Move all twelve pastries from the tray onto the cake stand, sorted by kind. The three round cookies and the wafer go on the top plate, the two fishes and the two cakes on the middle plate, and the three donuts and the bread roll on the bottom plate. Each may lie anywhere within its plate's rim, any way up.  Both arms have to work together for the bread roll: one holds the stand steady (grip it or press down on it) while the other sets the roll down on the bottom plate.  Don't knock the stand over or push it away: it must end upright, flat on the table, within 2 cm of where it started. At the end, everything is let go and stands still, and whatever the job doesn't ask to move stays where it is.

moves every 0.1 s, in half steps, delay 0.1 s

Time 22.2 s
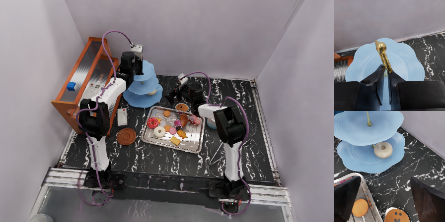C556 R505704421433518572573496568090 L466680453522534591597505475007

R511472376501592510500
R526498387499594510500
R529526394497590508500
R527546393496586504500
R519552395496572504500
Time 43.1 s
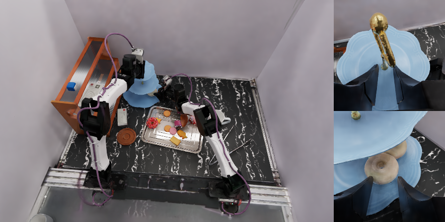C556 R485730446421514560560500580042 L466688451522542588597503475029

R565368447513498505500 L498416498524500497500
R591358434515500504500 L494394483528500495500
R613366413506506497540 L487390457530500495500
R623374406499512494540 L481384438530500495500
R621388394493520489538 L478382406536498494540
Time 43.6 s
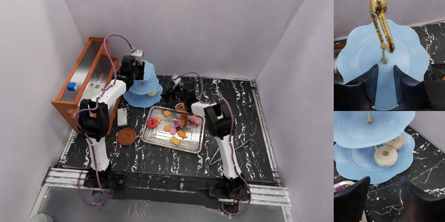C556 R500716434422516561562500579067 L465688447522543588597503475029

R620406384484526484511 L478382386541496492540
R625434372478536478507 L490410366543494491540
R635458367471546475500 L504424365547490489523
R644482358465554474500 L533450374549492487518
R649498351461558472500 L546472382547490485507
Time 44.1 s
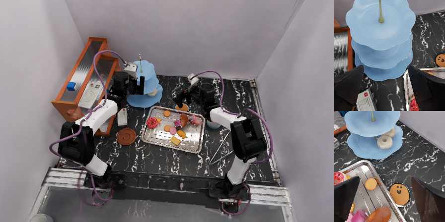C556 R523693410436527572575499566091 L463686416521535591597504476089

R652514345459560472500 L553490398544490481500
R652526339457562474500 L556496407542490479500
R647536335455560479500 L556508426536492480500
R643544334456556483500 L556518438530492481500
R634548341458548486500 L548514457528494481500
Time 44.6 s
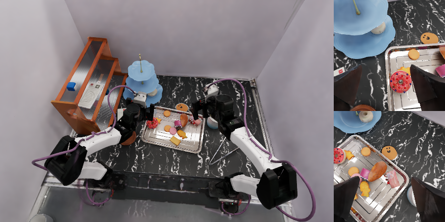C556 R544685385461541582590497544091 L474702394524530592596506473089

R624550346463542490500 L543516467524496483500
R604556366467532493500 L526516481517498488500
R588560380472524497500 L517510490511498493500
R570562404478516498500 L511484505513498491500
R558560419482510500500 L509468509515498488500
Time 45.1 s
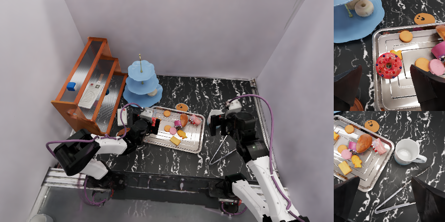C556 R565684362480549585597497524091 L480717385526532591595508470089

R546554445486508500500 L509458511517498486500
R540546463490508499500 L509456511517498486500
R522538478492504499500 L509456511515498488500
R508536485492500499500 L509458511515498488500
R499530488492496501500 L507462509513498491500
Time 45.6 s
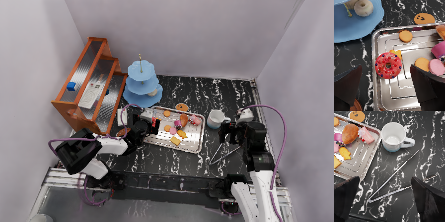C556 R575687355489550586599497514091 L480717385526530592595507470089

R497530490492496501500 L507466509511498491500
R497530490492498501500 L505474506509498493500
R497530492492498501500 L502480504506500495500
R499524492494500501500 L502486502
R500512496 L502492502
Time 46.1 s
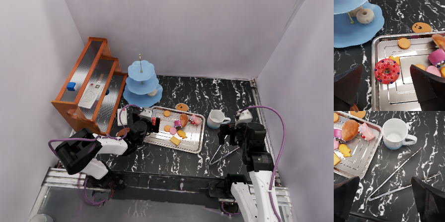C556 R574690354487553584599498516091 L481712386526524593596504472089

R500504498
hold
hold
hold
hold
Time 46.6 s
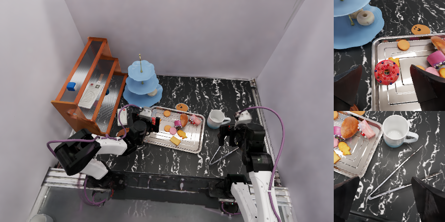C556 R574691354487553584599498516091 L481712386526523594596504472089

hold
L503500512508492495500
L504498522513482487500
L509524529513482487500
L513544531511484489500
L511550527507490491500
L511546523505494493500
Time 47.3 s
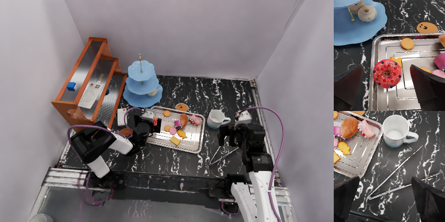C556 R574691354487553583599498516091 L482721389521523595597506477089

L508526519505496491500
L506518519505496491500
L506514515503496494500
L501516514504496496500
L499516512502496496500
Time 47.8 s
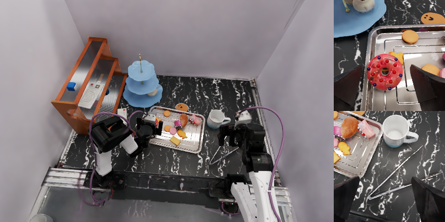C556 R574691354487553583599498516091 L483729390520524595597507478089

L497516508500496498500
L495508509
L497502508
L497500508502496496495
L497500506502496496495
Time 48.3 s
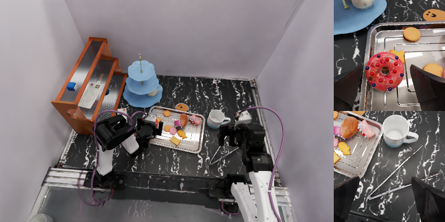C556 R574691354487553583599498516091 L483731391519525595597507478088

L499502506502496496490
L497502506502496496490
L496502504502498498490
L496498504502498498490
L498496502500498498490
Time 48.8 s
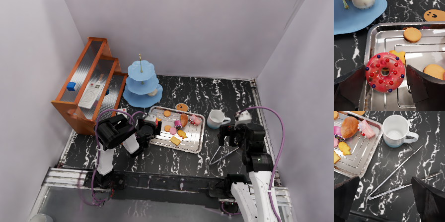C556 R574691354487553583599498516091 L483732392519524595598507479074

L500498500500498498490
L500500500500498500490
L500500500500500500495
L500500500500500500495
L498490496498500502495
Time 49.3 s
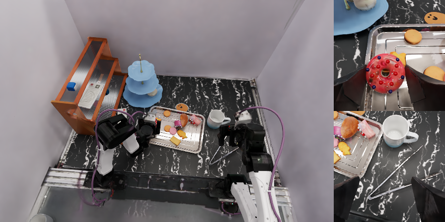C556 R574691354487553584599498516091 L483732392518523595598506480069

L497480494496500504505
L495470492493500507500
L493460493493500507500
L495454494494500505500
L495456494494502505500
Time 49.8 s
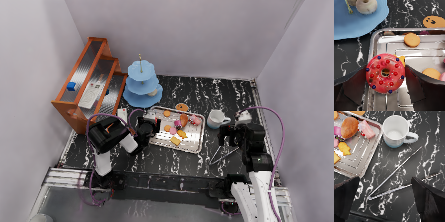C556 R574691354487553584599498516091 L482726392518524595598506480069

L500462498496502502500
L502462502500500500500
L504476502
L500490500
L498496496
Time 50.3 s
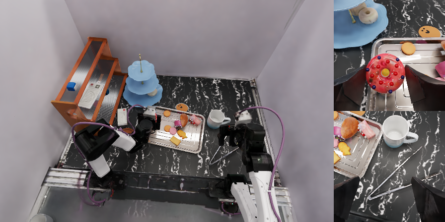C556 R574691354487553584599498516091 L483719392518524595598505480069

L498496496
L500492498
L500492498
L500492498
L500494498
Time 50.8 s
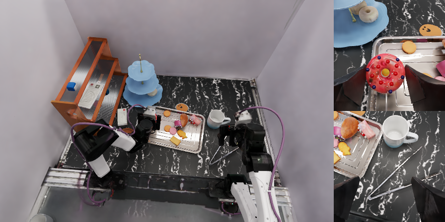C556 R574691354487553584599498516091 L483718392518524595598506480069

hold
hold
hold
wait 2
L504470502504512498500
L510440501508522495500
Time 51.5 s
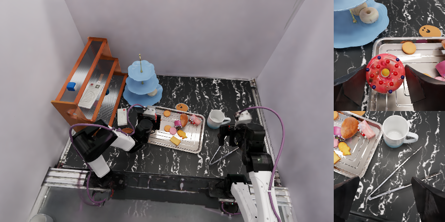C556 R574691354487553584599498516091 L483718392518524595598506480069

L488418515519534490500
L465414528531544489500
L424472538528542499500
L403526535523542508500
L403552531515536510500
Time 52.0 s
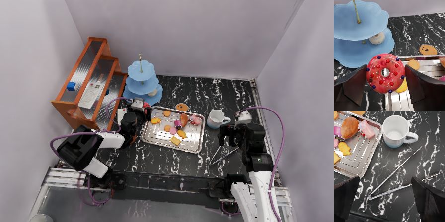C556 R574691354487553584599498516091 L470705400527510596596500473069

L407556530511530511500
L433548531509522507500
L450542538507516505500
L482534536504512504500
L502520540504510504500
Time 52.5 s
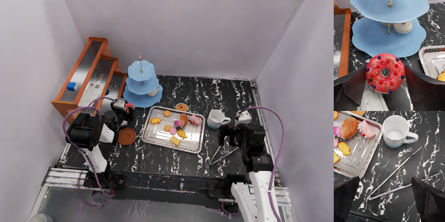C556 R574691354487553584599498516091 L447721409528515595596501471069

L511500527508510503500
L511496513508508503500
L510498503506508503500
L508500499506508503500
L508502499504508504500
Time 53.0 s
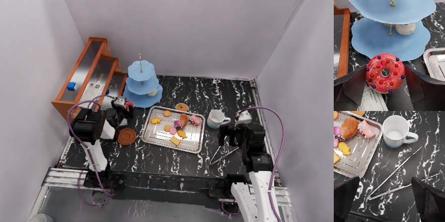C556 R574691354487553584599498516091 L447721412529514595596502471069

L510502499504508504500
L508502499504508504500
L506498499504506504500
L502498500
hold
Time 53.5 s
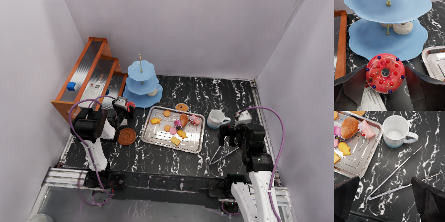C556 R574691354487553584599498516091 L449721412532512594594504467069

hold
hold
hold
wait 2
L504512520494498501500
L506520542492496501500
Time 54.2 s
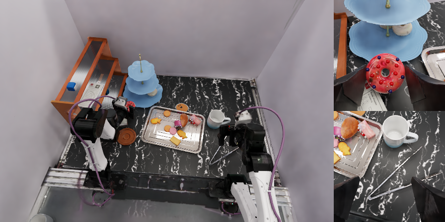C556 R574691354487553584599498516091 L449721412533511594594505467069

L515520565494496501500
L518524574494496501500
L521522564494498501500
L520520554494498499500
L516516538
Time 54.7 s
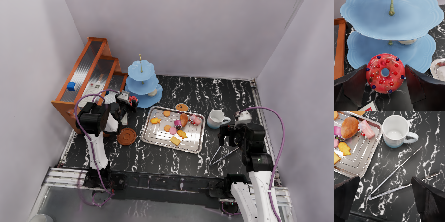C556 R574691354487553584599498516091 L451722426533510594594505466069

L513516529496498498500
L512518519
L511522513
L509514509496498500514
L509506505496498500510
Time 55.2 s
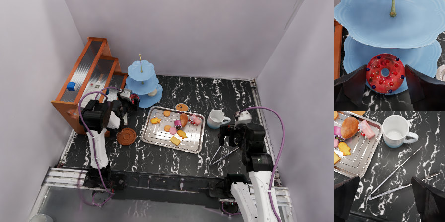C556 R574691354487553584599498516091 L452725430533512594594505466070

L506500503498496500508
L506500503
L506500503
L504500504
hold
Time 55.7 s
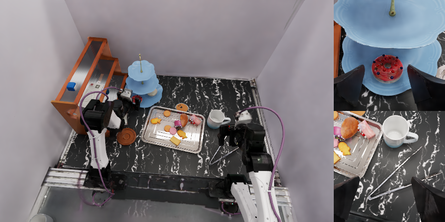C556 R574691354487553584599498516091 L453725430533511594594505466079

hold
hold
hold
hold
L502494500
